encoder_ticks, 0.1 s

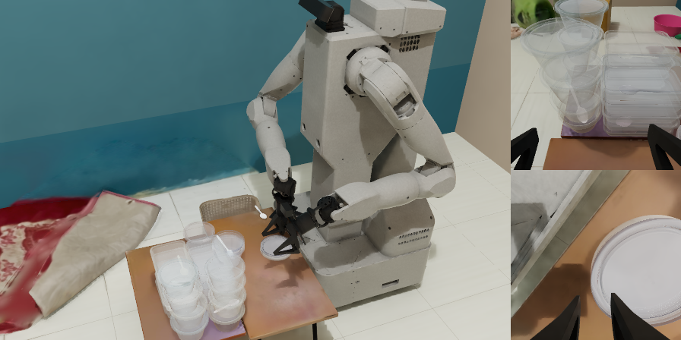R joints -28 -27 86 104 53 -40 78, 253 54 54, -1 1 -100, 76 65 0, 25. L joints -37 7 12 -128 10 24 4, 406 319 263, 93 3 -37, 2 -100 -1, 89. Camera 881 1503 1408, -28 -78 -56, -94 34 0
1735,1739,3024,3235,2650,1598,2935,25,1629,2122,2179,591,2158,2318,2099,89

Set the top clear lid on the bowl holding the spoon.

1735,1741,3018,3231,2650,1605,2940,25,1629,2122,2179,591,2158,2318,2099,89
